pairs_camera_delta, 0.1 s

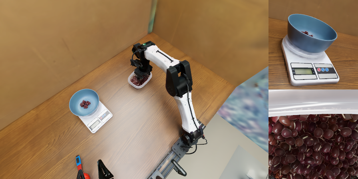R 52 -85 843, -3 50 86, 71 -59 37, 50. L -174 313 493, -37 -78 51, 86 -49 -12, 89. Camera 766, 1 -47 -88

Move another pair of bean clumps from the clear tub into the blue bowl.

R: position x=-1 y=+3 z=+0 rotation rx=-0.5 ry=-0.2 rz=-0.2 grip=-1 | L: position x=+0 y=+0 z=+0 rotation rx=+0.0 ry=+0.0 rz=+0.1
